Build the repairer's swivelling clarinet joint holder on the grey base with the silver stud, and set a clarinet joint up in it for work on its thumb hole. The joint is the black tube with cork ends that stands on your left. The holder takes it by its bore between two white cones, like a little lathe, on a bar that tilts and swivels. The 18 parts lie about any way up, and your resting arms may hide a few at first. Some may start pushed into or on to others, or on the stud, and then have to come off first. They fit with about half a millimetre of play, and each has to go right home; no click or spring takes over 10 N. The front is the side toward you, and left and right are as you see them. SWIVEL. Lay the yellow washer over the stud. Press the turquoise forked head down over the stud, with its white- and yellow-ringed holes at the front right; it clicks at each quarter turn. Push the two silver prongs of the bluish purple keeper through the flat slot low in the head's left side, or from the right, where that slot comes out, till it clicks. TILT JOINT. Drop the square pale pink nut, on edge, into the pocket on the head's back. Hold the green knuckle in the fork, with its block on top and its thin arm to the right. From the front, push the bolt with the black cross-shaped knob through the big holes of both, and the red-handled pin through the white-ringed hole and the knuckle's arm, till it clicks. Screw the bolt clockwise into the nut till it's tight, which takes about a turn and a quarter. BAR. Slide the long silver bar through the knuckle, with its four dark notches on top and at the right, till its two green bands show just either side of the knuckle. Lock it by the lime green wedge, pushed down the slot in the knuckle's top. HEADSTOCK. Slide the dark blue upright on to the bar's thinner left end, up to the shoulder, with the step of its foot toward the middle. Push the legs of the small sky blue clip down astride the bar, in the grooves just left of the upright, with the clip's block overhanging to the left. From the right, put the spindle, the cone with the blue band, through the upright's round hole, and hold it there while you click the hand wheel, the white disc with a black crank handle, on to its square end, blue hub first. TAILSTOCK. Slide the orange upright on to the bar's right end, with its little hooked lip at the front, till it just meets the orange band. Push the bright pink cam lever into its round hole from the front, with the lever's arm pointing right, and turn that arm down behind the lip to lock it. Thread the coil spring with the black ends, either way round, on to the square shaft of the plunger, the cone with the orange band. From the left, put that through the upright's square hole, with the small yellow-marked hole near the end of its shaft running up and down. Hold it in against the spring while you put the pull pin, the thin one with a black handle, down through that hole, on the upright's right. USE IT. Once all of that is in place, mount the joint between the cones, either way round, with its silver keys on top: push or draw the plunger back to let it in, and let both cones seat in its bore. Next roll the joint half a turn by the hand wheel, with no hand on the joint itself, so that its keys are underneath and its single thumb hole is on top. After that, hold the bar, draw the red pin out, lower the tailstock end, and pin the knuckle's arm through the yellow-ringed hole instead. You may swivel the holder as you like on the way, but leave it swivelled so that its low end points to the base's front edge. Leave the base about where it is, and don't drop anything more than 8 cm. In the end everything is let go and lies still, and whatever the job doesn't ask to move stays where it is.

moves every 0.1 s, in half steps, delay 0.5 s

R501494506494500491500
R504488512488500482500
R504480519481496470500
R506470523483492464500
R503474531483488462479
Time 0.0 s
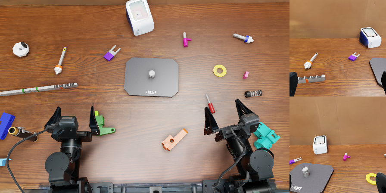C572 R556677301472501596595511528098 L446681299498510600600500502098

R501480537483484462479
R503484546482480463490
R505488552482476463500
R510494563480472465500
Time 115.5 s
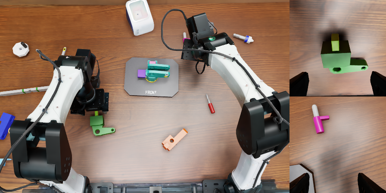C572 R547701358509590543598499482057 L456707301506597476600496508072

R562470499511498505500 L494500501
R577472497511500505500
R557470498509498504500
R555472494509498504500
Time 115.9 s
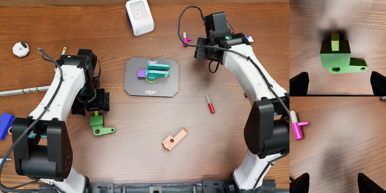C572 R558701358510590543598500479057 L456707301505597475599498510072

R559472492509498504500
R576474489509500504500
R558472493511498502500
R556474490512498503500
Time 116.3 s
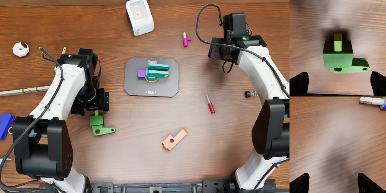C572 R570702358510590543597501476057 L455707301503597474600500510072

R558476486513498502500
R571476481513498502500
R556474485512498501500
R553476483512498501500
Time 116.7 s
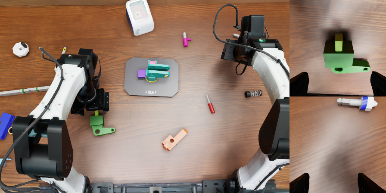C572 R582703357511590543596501473057 L455707301502597474600500510072

R554478481512496501500
R569482474512498501500
R552478480512498501500
R547480477512498501500
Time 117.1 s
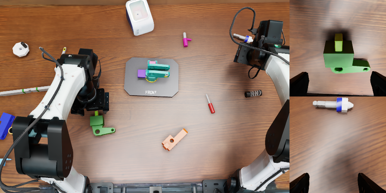C572 R593704354512589544595502470057 L455707301502597474600500510072

R551482475514496500500
R564484466516498499500
R549482475511498498500
R544482472511496498500
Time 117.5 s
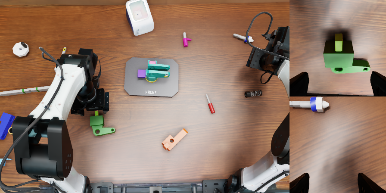C572 R604706350513589544595502468057 L455707301502597474600500510072

R548482470514496497500
R560486459514500497500
R543482469512498496500
R539480468512496496500
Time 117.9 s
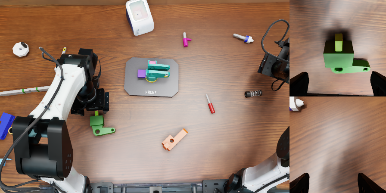C572 R615708345515588546594503465057 L455707301502597474600500510072

R542480463513496495500
R557484452516500494500
R541482465513498495500
R533482462511496495500
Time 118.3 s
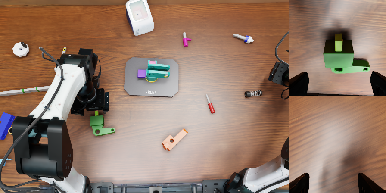C572 R624710339517587547593503462057 L455707301502597474600500510072

R532480464513496495500
R537480460515498493500
R532480464513498492500
R519478476512496493500
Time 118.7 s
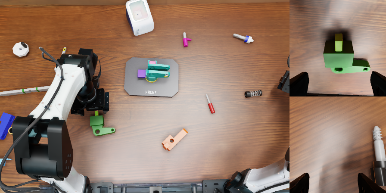C572 R633712331520585548591502459057 L455707301502597474600500510072

R513478485511494495500
R512476486511494495500
R511474488512496493500
R508476488512496493500
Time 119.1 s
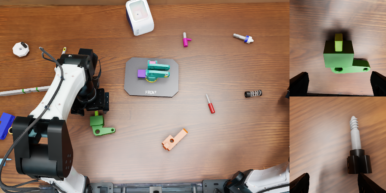C572 R640714324522584549590501457057 L455707301502597474600500510072

R508474491511496495500
R508474491511496495500
R508474491511496495500
R506474492511496495500
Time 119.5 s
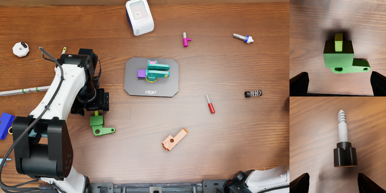C572 R643715320523584550590501457057 L455707301502597474600500510072

R504472498511496495500
R501470503511496495500
R498470506511496495500
R498470506511496495500
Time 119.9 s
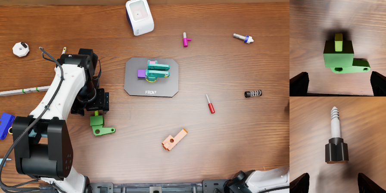C572 R644715317524583550590500456057 L455707301502597474600500510072

R499472504511496495500
R499472504511496495500
R499476504508496496500
R499486502
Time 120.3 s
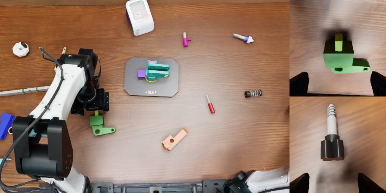C572 R645716316524583550590500456057 L455707301502597474600500510072

R499496502
hold
hold
hold
hold
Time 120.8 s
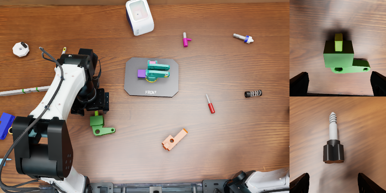C572 R645712317525580554591500458057 L455707301502597474600500510072

L501514496
L500528490
L500542483
L499550473
L498538474
L500534476
L499536477
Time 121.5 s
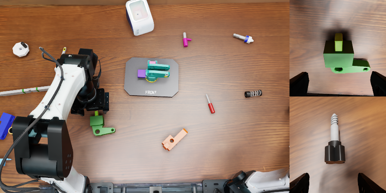C572 R645712317525580555591500458057 L455707301502597475600500510072

L500538476
L500534476493500500500
L500532478
L500530478
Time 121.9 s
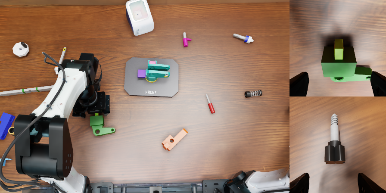C572 R645712317525580555591500458057 L455712300502597475600500510072

L500530478
L499530477
L499524480
L499518480
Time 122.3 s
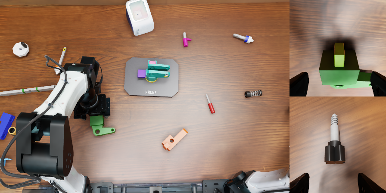C572 R645712317525580555591500458057 L455716299502597475600500510072

L500514483
L500514483
L500514483
L500510486
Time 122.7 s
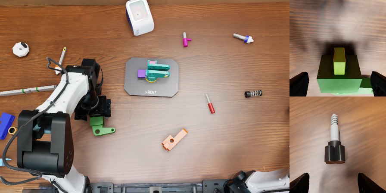C572 R645712317525580555591500458057 L455719299502597475600500510072

L500506493
L499504497
hold
hold
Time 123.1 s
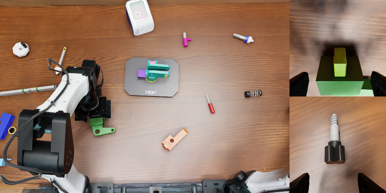C572 R645712317525580555591500458057 L455720298502596474600500510072

hold
L500500500500498500460
L500500500500498500460
L500500500500498500460
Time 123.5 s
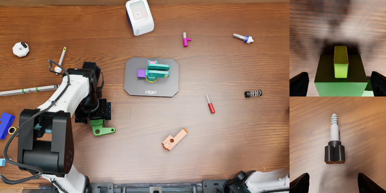C572 R645712317525580555591500458057 L455721297502596473600500510072

L500500500500498500460
L498500499502500501460
L498500499502500501460
hold
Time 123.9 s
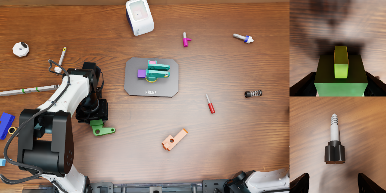C572 R645712317525580555591500458057 L455721296502596473600500510049

hold
hold
hold
L500488500
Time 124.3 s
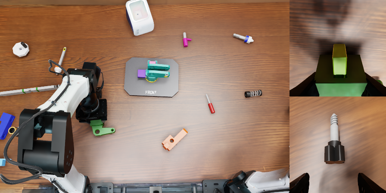C572 R645712317525580555591500458057 L455721296502596473600500510046

L500476500500500500490
L499460504
L499444509504502501490
L497434544523504509490
L493428570540508515490
L488426584550508522490
L482428590554506525490
L481426591555504526490
L481420591557502527490
L484412591560500526490
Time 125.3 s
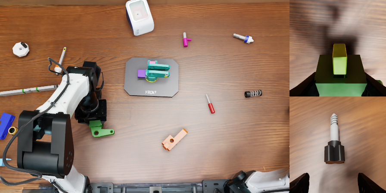C572 R645712317525580555591500458057 L455716297499596473600503507046

L484406591560498526490
L486406587561496525490
L489408587562494523490
L490416583560492522490
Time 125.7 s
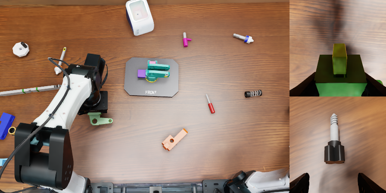C572 R645712317525580555591500458057 L454711306489599492599511505046

L490426575559490521490
L490444564555488518490
L490458554552486519490
L491476545551484518490
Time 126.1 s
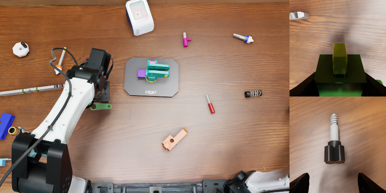C572 R645712317525580555591500458057 L454704318478596519598521507046

L492486540550482515490
L487502525547480513490
L485516514545480512490
L483526500541478511490
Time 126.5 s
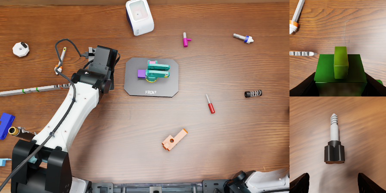C572 R645712317525580555591500458057 L456698332471584546596524516046

L481530489536478510490
L477522477537478506490
L474516470538476504490
L471510458537476503490
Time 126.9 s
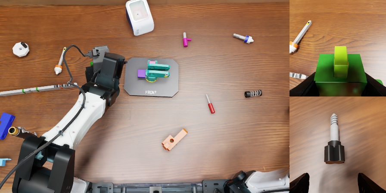C572 R645712317525580555591500458057 L458698340465565568594520529046

L468506454533476501490
L470500462523480501490
L475506473515484503490
L482508483513486502490
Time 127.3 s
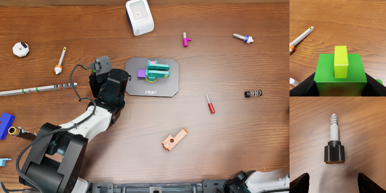C572 R645712317525580555591500458057 L457704339460547579591512539046

L486512485509488501490
L487508487506490502490
L490504493507492500490
L492504497506494502490
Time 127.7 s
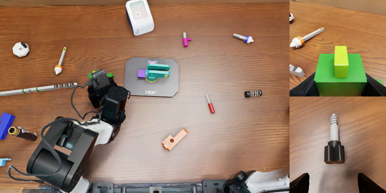C572 R645712317525580555591500458057 L455706333454534582588503548046

L494508498503494502490
L494510498
L496502499
L496496499
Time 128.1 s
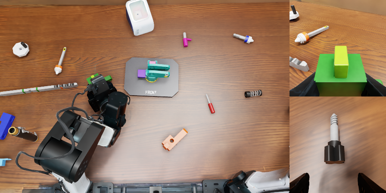C572 R645712317525580555591500458057 L453709331451530582586501551046

L496492499
L496492499
L496490499
L496492499
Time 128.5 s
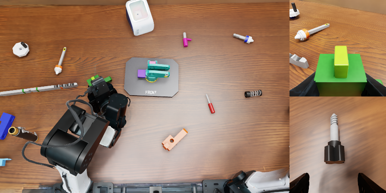C572 R645712317525580555591500458057 L453712331451530582586501552046

L497492501
L499494502
L501494503
L501494503
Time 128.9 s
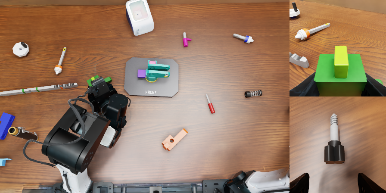C572 R645712317525580555591500458057 L453712331450529581585501552046

L501496503
L501496503
L501496503
L501496503
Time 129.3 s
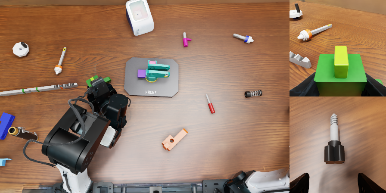C572 R645712317525580555591500458057 L452712330449529581585502553046

L501496503
L501496503
L502496501
L503496502
L503496502
L501496503
L501496503
L502496501
L503496502
L501496503
L501498503
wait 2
L499502502
L497506501
L499508502499500497490
L500514500
L500514500
L498514499
L498514499
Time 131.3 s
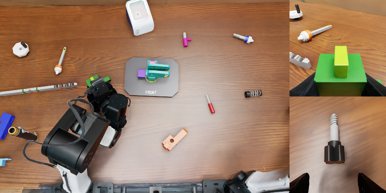C572 R645712317525580555591500458057 L452711330449528581585501553046

L498514499
L498514499
L498514499
L498514499
L498512499
L498508499
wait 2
